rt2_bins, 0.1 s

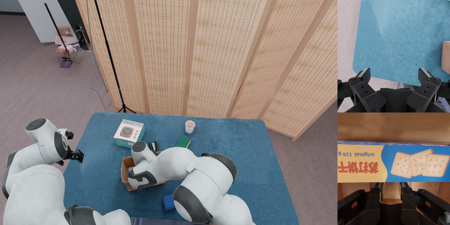R 353 152 55, -4 -2 -100, 33 -94 1, 26. L 300 507 277, 0 0 -100, 23 -97 0, 85. Camera -48 -10 1129, 65 4 -76, 8 -100 1

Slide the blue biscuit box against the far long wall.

0 127 127 129 128 128 128 178 128 128 128 128 128 128 1
